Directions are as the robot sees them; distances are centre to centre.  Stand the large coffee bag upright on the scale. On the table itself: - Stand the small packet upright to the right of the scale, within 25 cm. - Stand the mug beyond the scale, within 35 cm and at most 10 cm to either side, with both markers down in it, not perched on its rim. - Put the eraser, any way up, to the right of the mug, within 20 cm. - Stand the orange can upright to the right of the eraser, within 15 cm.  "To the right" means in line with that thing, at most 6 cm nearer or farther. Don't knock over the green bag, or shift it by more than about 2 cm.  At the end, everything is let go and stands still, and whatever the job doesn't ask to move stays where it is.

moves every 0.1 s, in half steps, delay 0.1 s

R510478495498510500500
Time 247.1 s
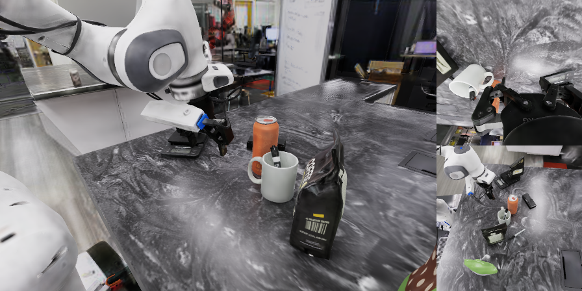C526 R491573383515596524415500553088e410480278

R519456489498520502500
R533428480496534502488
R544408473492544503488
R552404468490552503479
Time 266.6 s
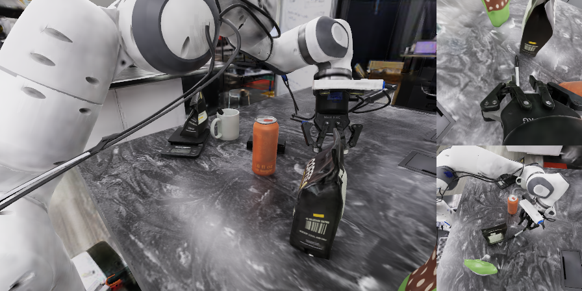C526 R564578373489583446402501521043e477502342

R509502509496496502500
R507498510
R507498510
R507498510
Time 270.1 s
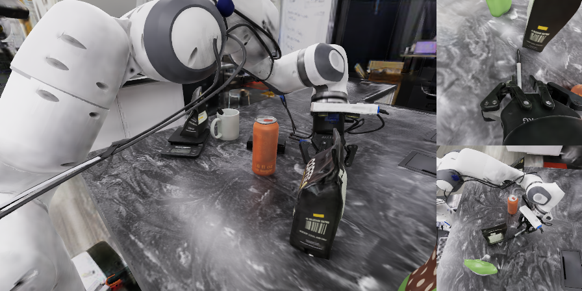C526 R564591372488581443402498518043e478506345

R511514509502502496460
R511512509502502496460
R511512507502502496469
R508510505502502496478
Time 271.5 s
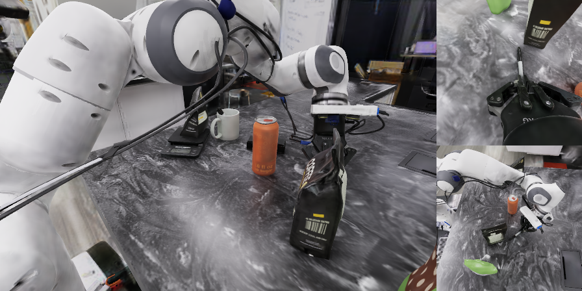C526 R566592373489582444402500520010e479506345

R498458500
R498436498
R494438496
R489446493
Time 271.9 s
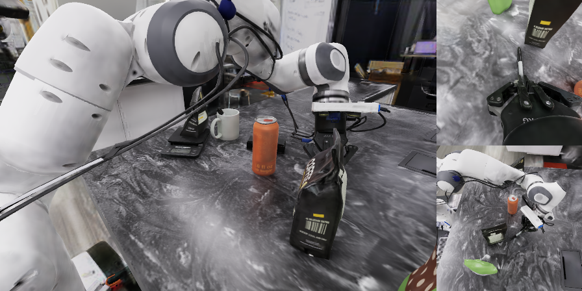C526 R567590375490583444402501520010e479507345

R487460491
R485466489496498506490
R483470487496498506490
R483470487496498506490
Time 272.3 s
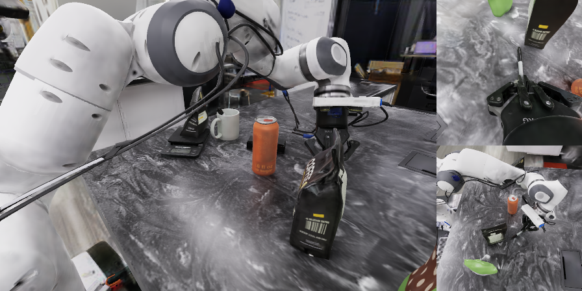C526 R567588375490583445402502520010e479507345

R487472491
R489478493
R494484496
R496492498
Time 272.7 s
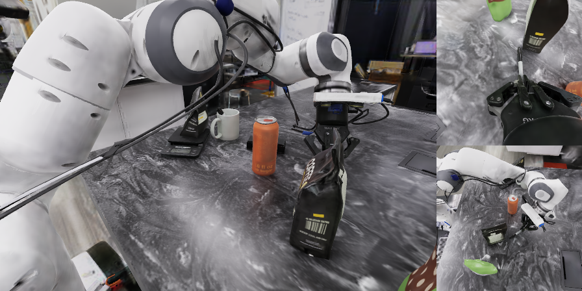C526 R566585374488582444402500520010e479506345

hold
R498504498
R498504498
R498504498
R498504498
R498504498
hold
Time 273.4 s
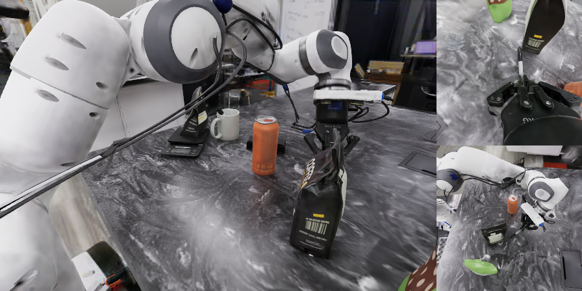C526 R566584374488582444402499519010e478506345

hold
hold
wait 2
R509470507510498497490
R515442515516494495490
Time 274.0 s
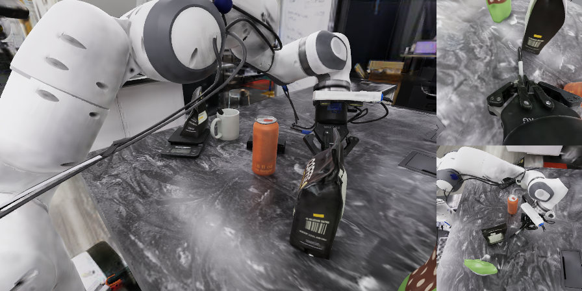C526 R565584374488582443402499519010e478505344

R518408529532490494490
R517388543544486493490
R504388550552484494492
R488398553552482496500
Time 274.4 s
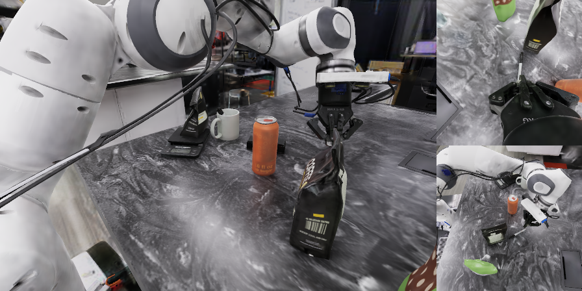C526 R568572378494589454401501514000e475500341

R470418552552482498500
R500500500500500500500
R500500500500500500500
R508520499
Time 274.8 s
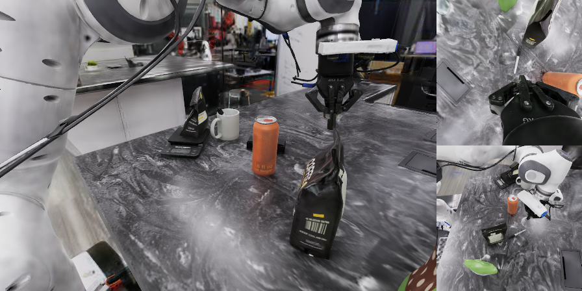C526 R566559383498595469400501509000e469492335

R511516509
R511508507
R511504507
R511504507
